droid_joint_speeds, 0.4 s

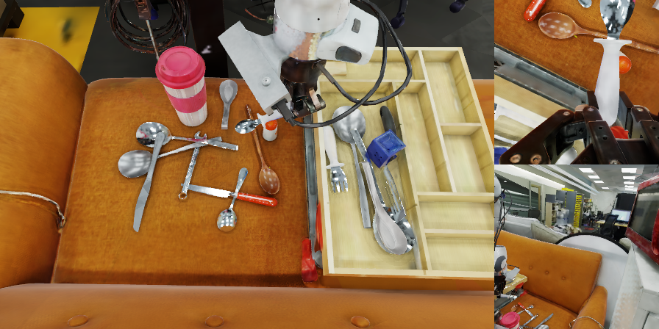R joints 7 54 4 -127 -16 177 -83, 438 119 170, -7 2 -100, -95 -29 6, 24. Camera 776 -18 634, -45 7 -89, 17 99 0

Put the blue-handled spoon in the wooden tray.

[0.33, -0.17, 0.04, -0.10, 0.29, -0.04, 0.47, 1.00]
